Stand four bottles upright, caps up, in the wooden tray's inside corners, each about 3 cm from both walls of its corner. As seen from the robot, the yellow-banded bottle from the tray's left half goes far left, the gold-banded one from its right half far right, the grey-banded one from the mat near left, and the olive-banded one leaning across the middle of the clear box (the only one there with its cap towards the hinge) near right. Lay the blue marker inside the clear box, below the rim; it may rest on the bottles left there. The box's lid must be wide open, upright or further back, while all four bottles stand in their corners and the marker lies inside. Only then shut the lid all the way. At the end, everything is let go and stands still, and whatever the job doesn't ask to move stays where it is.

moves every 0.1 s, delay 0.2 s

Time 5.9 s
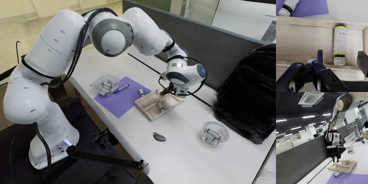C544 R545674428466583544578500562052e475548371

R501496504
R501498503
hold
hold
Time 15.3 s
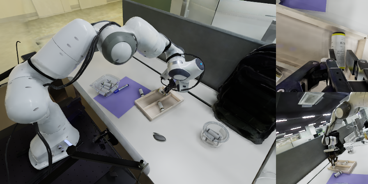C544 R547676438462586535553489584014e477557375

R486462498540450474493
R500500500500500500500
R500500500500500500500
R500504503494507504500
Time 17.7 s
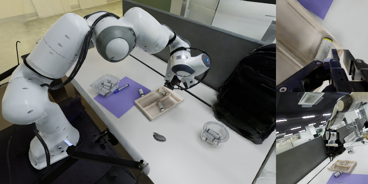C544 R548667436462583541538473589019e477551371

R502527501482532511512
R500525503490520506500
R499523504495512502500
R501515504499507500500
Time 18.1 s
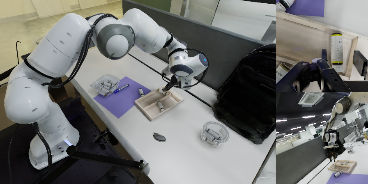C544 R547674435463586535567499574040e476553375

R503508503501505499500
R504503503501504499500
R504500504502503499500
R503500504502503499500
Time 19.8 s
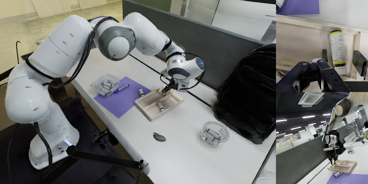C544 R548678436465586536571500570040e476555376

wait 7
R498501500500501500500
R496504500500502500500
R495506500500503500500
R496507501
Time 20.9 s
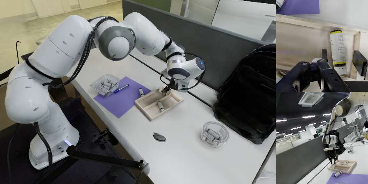C544 R548678436465586536572500570040e476555376

R498506503
R500506505
R501505505
R501507506
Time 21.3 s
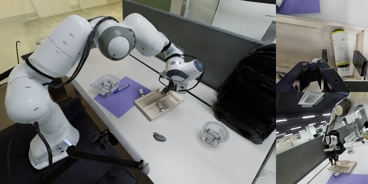C544 R547680436466587537573500568040e476555376

R500510506
R500512506
R500514506
R500515506
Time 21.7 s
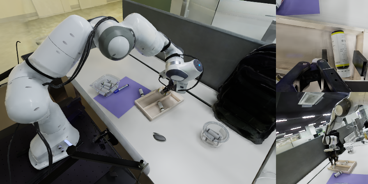C544 R546681436466587537573500568040e476556377

R500514505
R500513505
R500512506
R500511506
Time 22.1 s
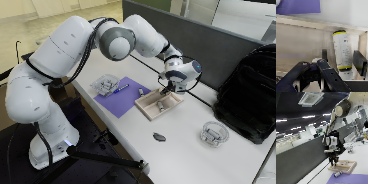C544 R546683436466587536573500568040e476557377

R500510506
R500508505
R500507505
R501506504
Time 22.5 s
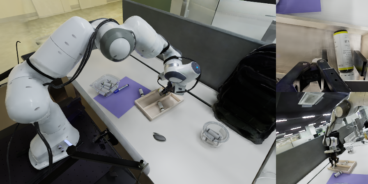C544 R545685436466587536573500568040e476557378

R501505505
R501505505
R501505504
R502504503
R503502502
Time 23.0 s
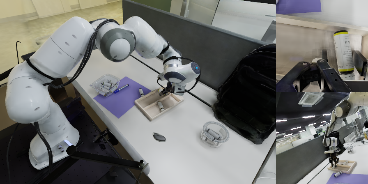C544 R545686437466587536573500568040e476558378

R504500501
R504499501
R502499500
hold
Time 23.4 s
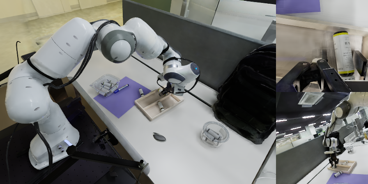C544 R545686437466587537573500568040e477559378

hold
hold
hold
R499499500499499500460
R499499500499499500460
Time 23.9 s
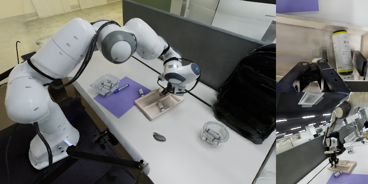C544 R546686437466586537573499568040e477559377

R499499500499499500462
R498500499499499501472
R498501498499499501477
R498501498499500501478
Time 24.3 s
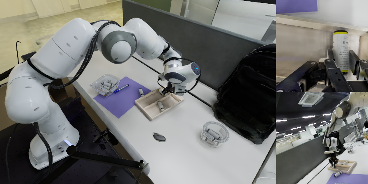C544 R546686438466586537573499568023e477559378

R499501498499500500478
R499501498
R499501498
R499501498
R499501498
R499501498
R499501498
R499501498
R499501498
R499500498
R499500498
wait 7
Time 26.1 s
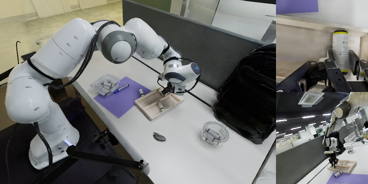C544 R546686438466587537573500568023e477559378

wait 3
R497490497
R495480496
R495460498506490497490
R497440503513479493490
R502432509523464488490
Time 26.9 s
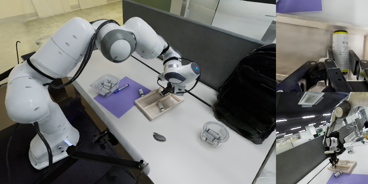C544 R545685436466587535572500569023e476556377

R507432513531454485490
R506446513536448482490
R505460512539446479490
R505473512541446477490
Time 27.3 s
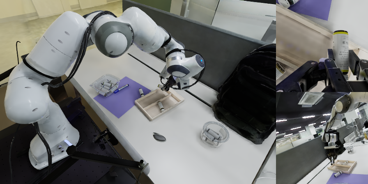C544 R545669437462584539538476589023e475550372

R505479513542446476490
R506483514544447474490
R509486515545449473490
R511489515546451471490
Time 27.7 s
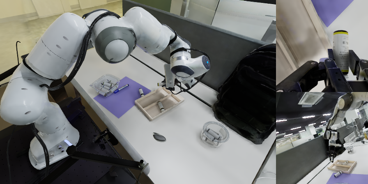C544 R543664437456577546480442579023e478550365

R513490515547452470490
R514490515549454469490
R515489515550455468490
R516489514551457466490
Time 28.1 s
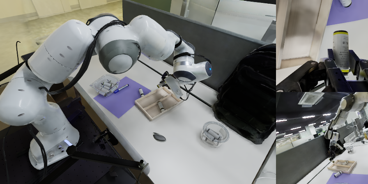C544 R541663438450569552434431529023e482554359

R517488513552459465490
R517488512553461464490
R518488511553462464490
R519502510543472471490
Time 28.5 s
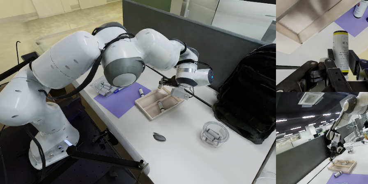C544 R540664439446560558416457467023e486561354

R520516510534482479490
R520522509523491487490
R519522509516496492490
R519515509512499495490
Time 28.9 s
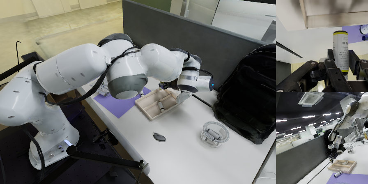C544 R540670440443554562423490437023e488570350

R520509509510500496490
R519502508508501496490
R517498506508501497490
R516494506507501497490
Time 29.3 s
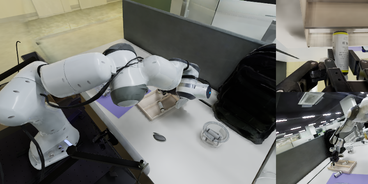C544 R540678440442552563424494435023e489577351

R517491506507501497490
R517490506507501497490
R517490506507501497490
R517490506507501497490
R517490506507501497490
R516491505506501497490
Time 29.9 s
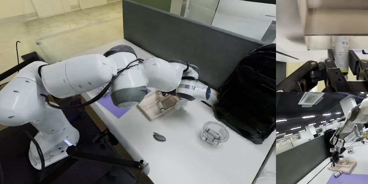C544 R540678440442552563424495435023e490579351

R514492503505501498490
R510493501503501499490
R506495500
R502497500
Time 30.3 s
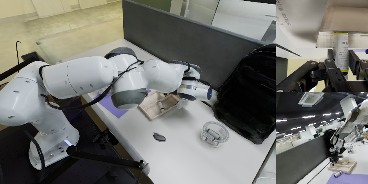C544 R544677441444550565424499435023e490581351

hold
R498499501
R498500501
R498500501
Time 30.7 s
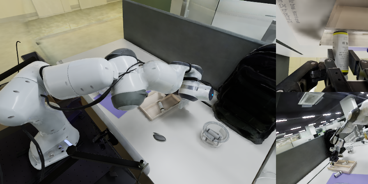C544 R544676441444550566424500435023e490582351

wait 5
R501503501
R504506501
R505509501
R505511501
R504510500
R503507499
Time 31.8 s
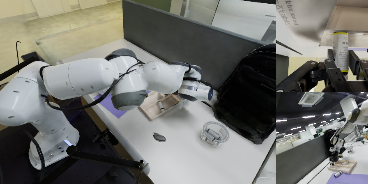C544 R544677441444549566424500435023e490582351

R503505499500501499528
R504503498500501499528
R509493492500501499538
R515483485500501499529
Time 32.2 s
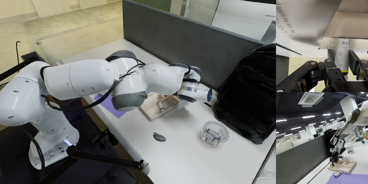C544 R544679442444549566424499436031e490583351

R518463475499501499521
R518444467498501499512
R509447457491506496500
R500460462489507496500
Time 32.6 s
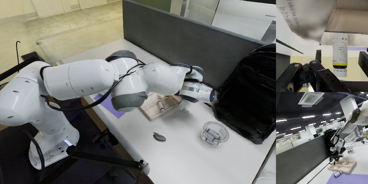C544 R548673438444549567423501436061e490579348

R486473452482512494500
R476489445477517492477
R468498435472521490477
R462502427471523489480
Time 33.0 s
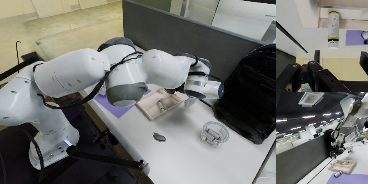C544 R551663428454558567418500443058e486562342

R455504423470525489489
R453513429473523490500
R457519437476522490500
R472520457483515492500
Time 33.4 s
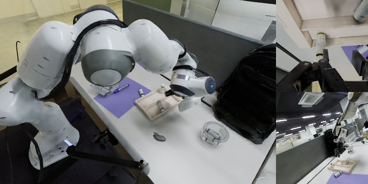C544 R545665412475577558407498463037e477541339

R487520475489510495500
R497512487493506497500
R504506493496504498500
R506501495497503498500
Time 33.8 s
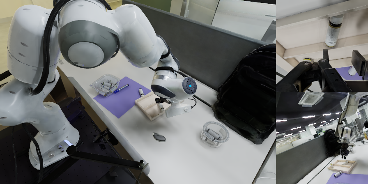C544 R537671403485585551404499473037e471532340

R506500496497503498500
R506500496497503498500
R506500496497503498500
R504499497498502498500
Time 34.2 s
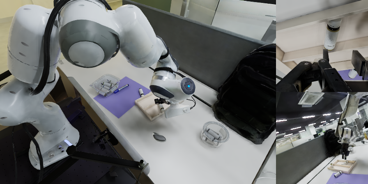C544 R538672403486586550403499474037e471532341

R502498498
R501497498
R499497498
R499497498
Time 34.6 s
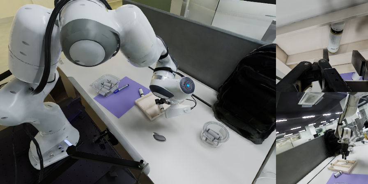C544 R539672402488586549403500476037e471532342

R498498499
R498499500
hold
hold
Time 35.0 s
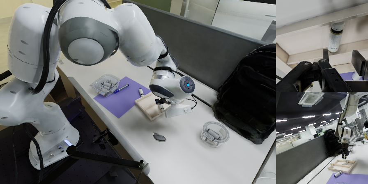C544 R539672402488587548403500476037e470531342

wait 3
R504512504500501500500
R507523508500502501500
R507533509
R507541511501503501500
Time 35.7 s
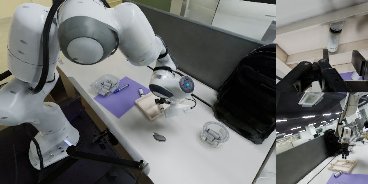C544 R539672402489587548403500477037e471532342

R508540510
R509536509
R510527508
R511520507
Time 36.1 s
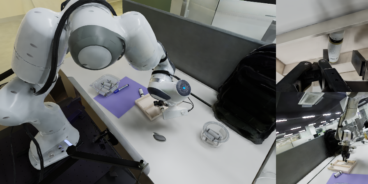C544 R538681404489587548402499479037e474536343

R508513504
R505510502
R504508502501499499463
R504508502502499499463
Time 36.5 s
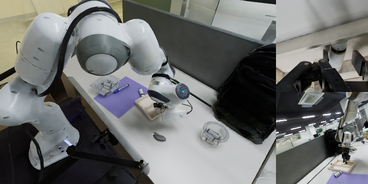C544 R538684404489587548402498480037e476539343

R504508502502499499465
R503508502502499499475
R503508502502499499478
R503508502501499499478
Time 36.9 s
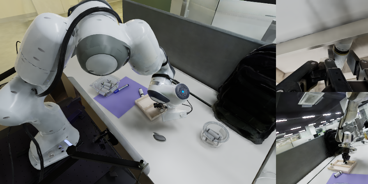C544 R538684404489587548402499480023e476539343

R503507502501499499478
R503507502
R503506502
R503506502
